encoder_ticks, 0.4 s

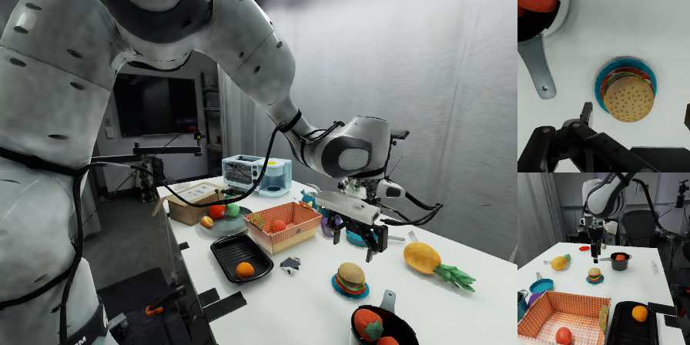R joints -7 24 -9 -113 8 136 -22, 587 -163 129, -1 3 -100, -2 100 3, 88. Camera 107 -411 486, 57 78 -26, 80 -60 -3
1963,2323,1946,766,2137,3592,1800,88

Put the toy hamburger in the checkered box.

1995,2356,1931,795,2127,3611,1896,87
